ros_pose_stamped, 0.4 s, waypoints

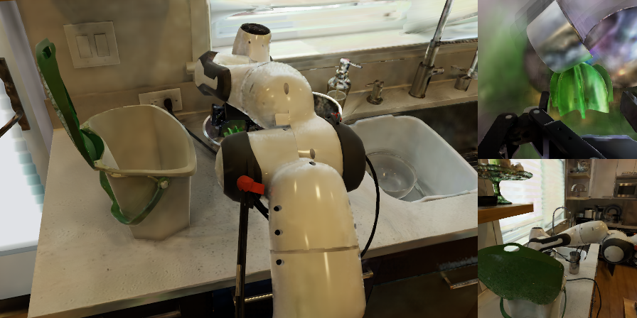R 811 -17 34, 16 12 -98, -2 99 12, 70. Camera -165 145 770, 75 -14 -64, -17 -98 1
pose: {position: {x: 0.8105, y: -0.0167, z: 0.0338}, orientation: {x: -0.007, y: 0.995, z: 0.060, w: 0.082}}
gripper: {position: 0.0700}

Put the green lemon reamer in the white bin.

pose: {position: {x: 0.8079, y: -0.0174, z: 0.0356}, orientation: {x: -0.005, y: 0.995, z: 0.056, w: 0.084}}
gripper: {position: 0.0265}
